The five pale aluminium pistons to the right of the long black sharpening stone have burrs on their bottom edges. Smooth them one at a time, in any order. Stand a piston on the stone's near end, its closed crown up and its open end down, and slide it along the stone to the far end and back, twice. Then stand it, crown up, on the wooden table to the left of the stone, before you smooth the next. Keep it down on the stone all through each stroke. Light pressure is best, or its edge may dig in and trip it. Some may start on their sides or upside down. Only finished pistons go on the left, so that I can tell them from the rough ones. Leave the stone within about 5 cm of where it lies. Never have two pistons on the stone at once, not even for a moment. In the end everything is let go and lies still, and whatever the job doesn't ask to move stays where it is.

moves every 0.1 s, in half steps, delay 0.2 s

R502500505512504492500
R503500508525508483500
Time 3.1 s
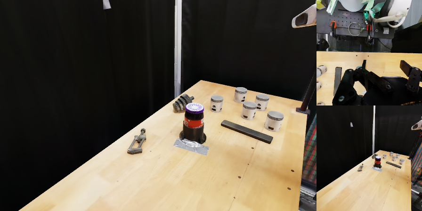C529 R591550333512596476443487419088e684446298

R505500518525518485500
R504498524519526491500
R509496544513532500500
R513496559512536503500
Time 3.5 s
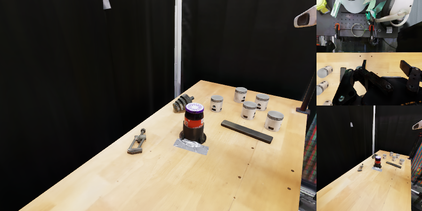C529 R592551333516597483439497421088e683446298

R520496573511538505500
R526496578511538505500
R533502587511538505500
R536510594513536506500
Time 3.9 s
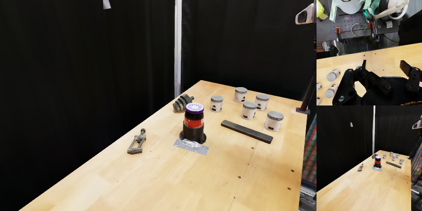C529 R592550340514598483426499432088e683446297

R530510569512526503500
R531522567510524502500
R530532569510524502500
R530540573510524502500
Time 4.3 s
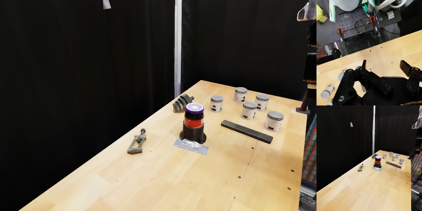C529 R596551351509598484417499445088e682446297

R533548581508524501500
R533552586506524501500
R533556587507524499500
R526548573507518499500
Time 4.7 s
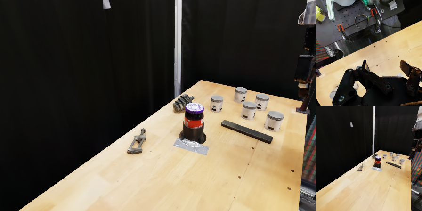C529 R599556361506599486411499455088e680445299

R526548573507518499500
R525548575507518499500
R530550584507522499500
R527544572507518499500
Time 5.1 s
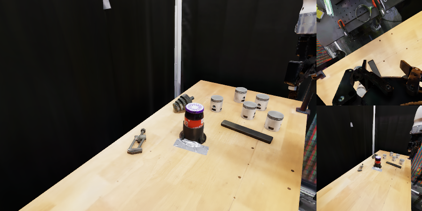C529 R603563372504599487407499463088e676444304

R526546573507520499500
R524548577507520499500
R524552581507522499500
R526558587507524499500
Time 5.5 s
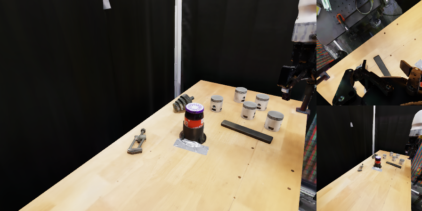C529 R606570381502599489404499472088e671444309

R526562589507526499500
R521558580508524497500
R520560577508526497500
R518558572508528497500
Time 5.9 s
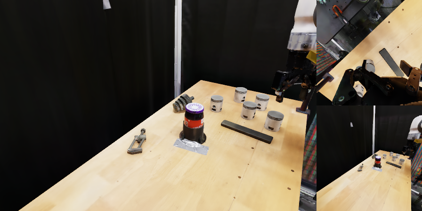C529 R610578391500600492401499483088e667445317

R516548562505524498500
R515542558505524498500
R512536551505522498500
R510530546507522499500
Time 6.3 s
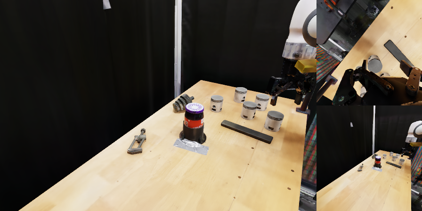C529 R613586400500600494400500495088e662447325

R507524538505518498500
R507520534505518498500
R508516530505518498500
R508514530507518499500
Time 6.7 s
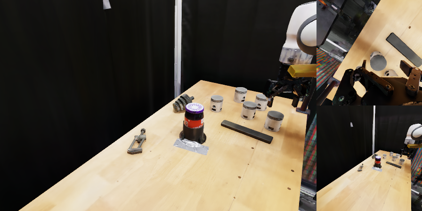C529 R614590404500600496400500505088e659448330

R509514528507516499500
R508512526505514498500
R509510524505514498500
R509510524505514498500
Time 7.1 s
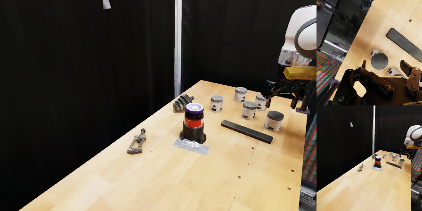C529 R614593407500600497401500513088e658449332

R508506521505510498500
R508504517505506498500
R506502516
R505500513
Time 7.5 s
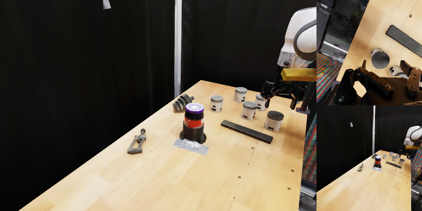C529 R615594408500600498402500518088e657450333

R505500513
R506500511
R504500511
R503500508
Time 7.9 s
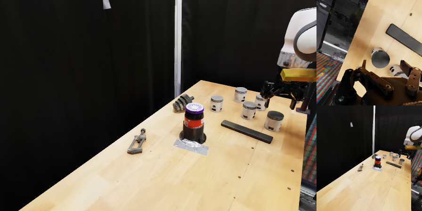C529 R615594409500600499402500519088e657450334

R502500505
hold
hold
hold
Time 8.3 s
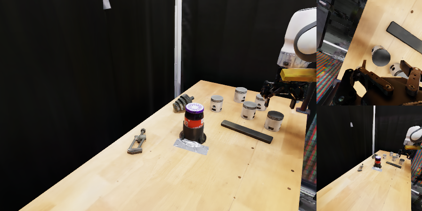C529 R616594410500600500402500519088e657450334

hold
R499506497
R499512497
R499530497
R499544497
R497542497
R498542495
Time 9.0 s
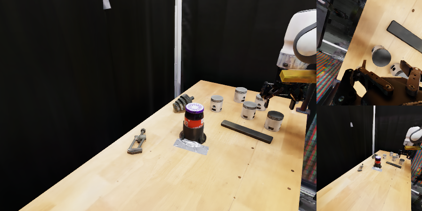C529 R616596410501600501402501519088e656451335

R495536496
R494530495
R494524495
R493520497
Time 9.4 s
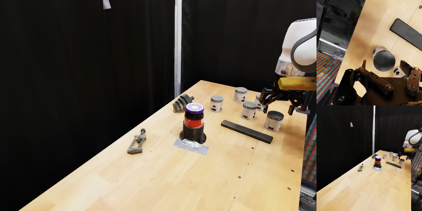C529 R616603410502600501402501519088e653453339

R493518497
R493518497
R491516496
R491514496
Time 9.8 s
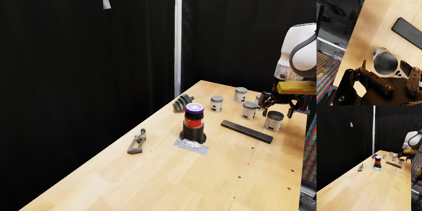C529 R616605410502600501402502519088e652454341

R493512497
R493508497497502503489
R493504497498502504489
R493502497498500504490
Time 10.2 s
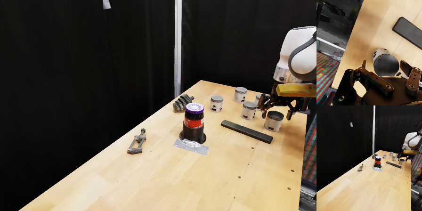C529 R616607410502600501402502519086e651455343

R493500497
R493500497
R495500498
hold
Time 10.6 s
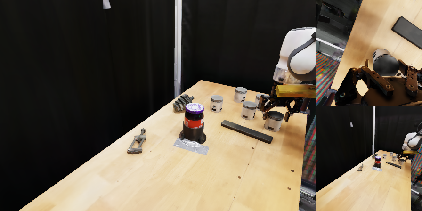C529 R616608410501600500402501520077e650455343

hold
hold
hold
R500500500500500500460
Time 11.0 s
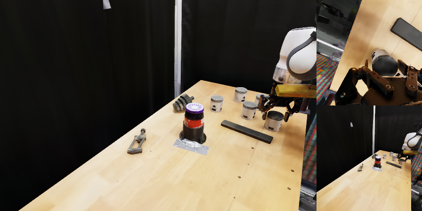C529 R615608410500600500402500520077e650455343

R500500500500500500460
R500500500500500500460
R500500500500500500460
R501500498500500500460
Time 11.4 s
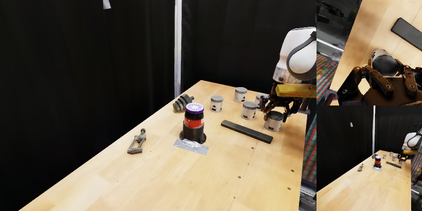C529 R615608410500600500402500519061e650455343

R501500498500500500460
R501500498500500500460
hold
hold
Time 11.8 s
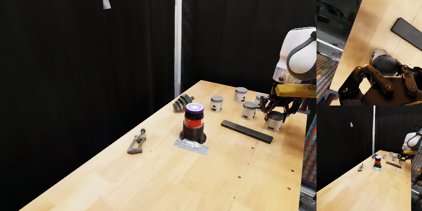C529 R615608410500600500402500519058e650455343

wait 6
R495490496500506500490
R491480491500512500490
R475456478500526500490
R461430465500538500490
R441422447500544500490
R434422433498546499490
R449438437499536497490
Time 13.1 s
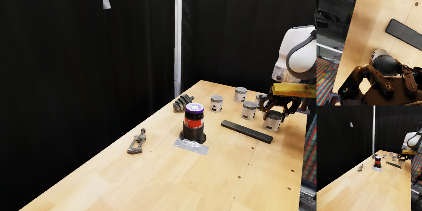C529 R612606408500600500405500530058e650455341

R455456435499538497490
R461470441499538497490
R471478452500532496490
R477490459500530496490
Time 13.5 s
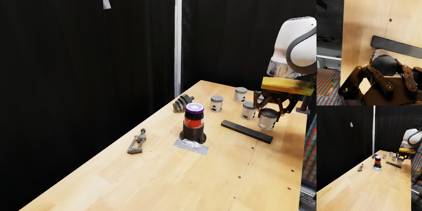C529 R602600401499600500412499548058e651452335

R483496466500530496490
R486500474502528496490
R490506482501520498490
R492510490503514499490
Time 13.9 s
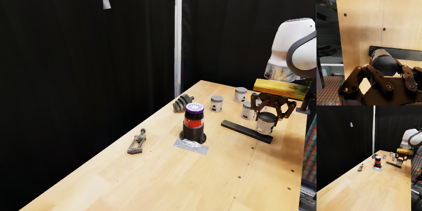C529 R597600395499600498421500561058e649452334

R494510495503510499490
R495512496503508499490
R493512497503506499490
R493508497
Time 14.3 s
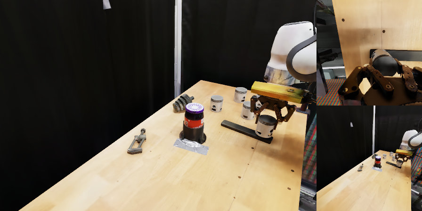C529 R597602394500600498424501564058e648452334

R493506497
R493506497
R493508497
R493508497
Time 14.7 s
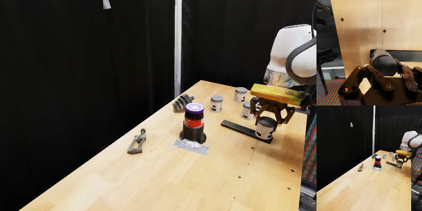C529 R597604394500600499424501565058e647453335

R493508497
R493508497
R493508497
R493508497
R493508497
R493508497
R493508497
R492508499
R488504501
R483502508
R478502514
R473500521
R466498526
R461496533
R456496539
R458500534
R461500528
R461502528
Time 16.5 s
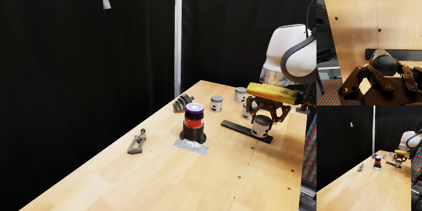C529 R594604397499600500424500565058e646454337

R459506527
R459510527
R456510528
R453506531
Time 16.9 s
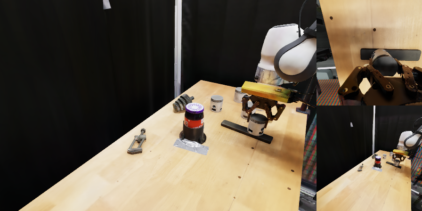C529 R592604400500600499424500565058e644455338

R449502534
R448502536e470522517
R442502541e467524520
R436502548
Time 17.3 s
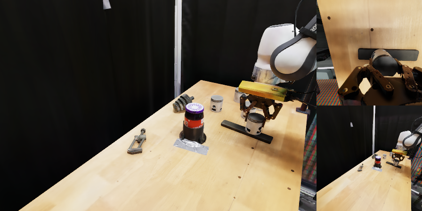C529 R591604401500600498424501565058e643456339

R445506539
R453504531e470524517
R448504538
R451500535
